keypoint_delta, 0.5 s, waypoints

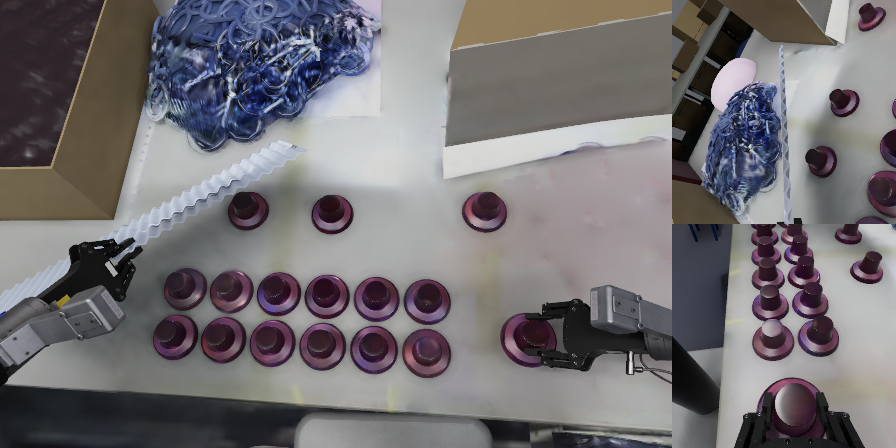R 205 740 151, -77 62 15, 19 0 98, 41. L -343 624 255, 36 52 78, 38 68 -62, 8. Camera 860, -9 91 41, 100 10 0

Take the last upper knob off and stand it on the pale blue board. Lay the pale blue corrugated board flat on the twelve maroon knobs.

R500501500508500540493500460 L593593420560446491578448474
